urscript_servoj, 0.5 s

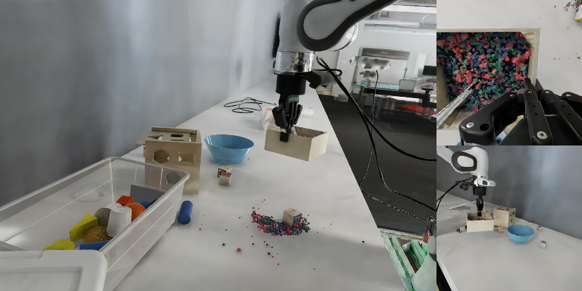R joints -6 -19 -18 -141 -7 121 5, 384 -178 159, -4 0 -100, 39 92 -1, 6. Camera 365 625 363, 23 -92 -30, -96 -27 9
servoj([-0.1019, -0.3381, -0.3150, -2.4665, -0.1276, 2.1095, 0.0879])
rq_move(239)

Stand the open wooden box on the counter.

servoj([-0.1971, -0.4422, -0.3720, -2.6977, -0.2004, 2.2800, 0.0997])
rq_move(255)
